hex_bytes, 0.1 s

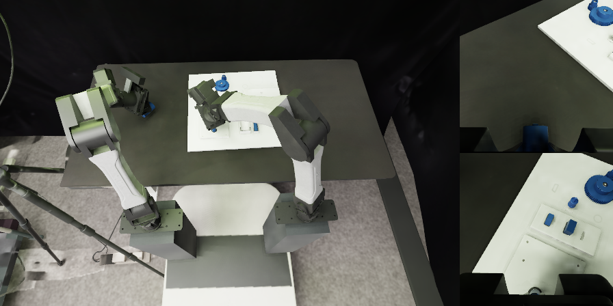R -69 780 520, -24 81 53, 88 -5 47, 13. L -339 798 614, 42 68 59, 82 0 -58, 29. Camera 830, -1 89 46, 100 1 0

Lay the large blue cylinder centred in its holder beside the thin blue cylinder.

8157F780580281C809FFF800800800800800800C16
